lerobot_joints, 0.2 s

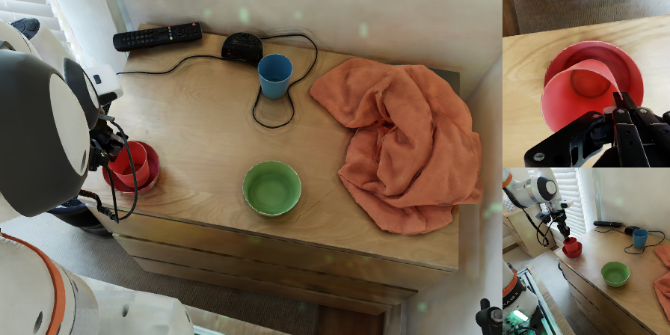R joints 15 -1 15 -155 -12 149 44, 335 181 90, -3 -14 -99, 5 99 -14, 4. Camera 2 -202 957, 40 11 -91, 27 -96 0
{"j1.pos": 15.4, "j2.pos": -1.5, "j3.pos": 14.9, "j4.pos": -155.2, "j5.pos": -12.3, "j6.pos": 149.2, "j7.pos": 43.9, "grip.pos": 4}

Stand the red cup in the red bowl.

{"j1.pos": 15.3, "j2.pos": -0.2, "j3.pos": 15.0, "j4.pos": -155.1, "j5.pos": -15.1, "j6.pos": 150.9, "j7.pos": 47.1, "grip.pos": 42}
